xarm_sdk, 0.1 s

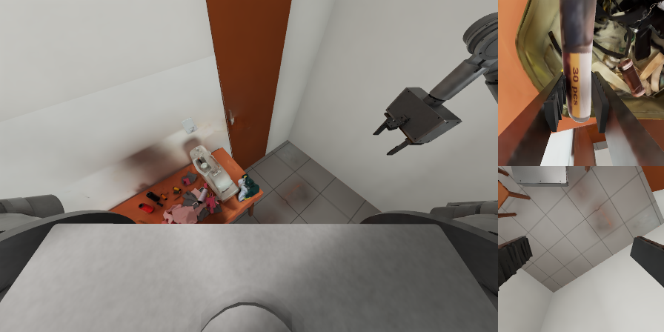R 427 -526 633, -1 -1 -100, 100 0 -1, 96. L 123 837 80, 0 0 -100, -93 -37 0, 22. Base. Camera 62 -1 1038, 53 0 -85, 0 -100 0
right.set_servo_cartesian([427.2, -526.2, 633.2, -179.3, 0.4, 90.3])
right.set_gripper_position(850)
left.set_servo_cartesian([123.2, 837.2, 80.2, -180.0, 0.2, -68.4])
left.set_gripper_position(195)
base.move(0.0, 0.0, 0.0)

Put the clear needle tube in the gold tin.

right.set_servo_cartesian([427.2, -526.2, 633.3, -179.2, 0.4, 90.3])
left.set_servo_cartesian([123.2, 837.3, 54.9, -180.0, 0.1, -68.4])
left.set_gripper_position(135)
